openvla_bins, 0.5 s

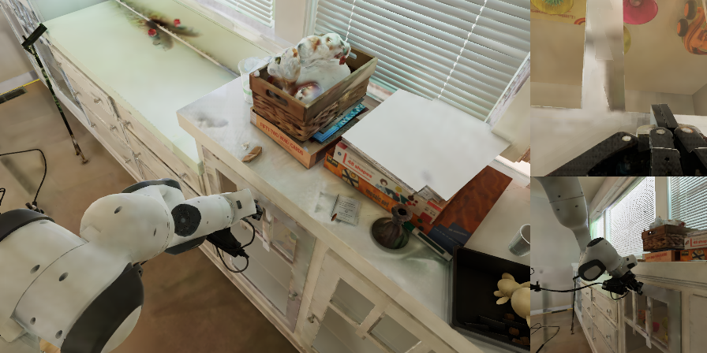R -33 80 1030, 40 -4 91, -83 -43 35, 0. Camera 1081, 0 -63 -77

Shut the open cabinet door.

98 138 95 113 118 131 116
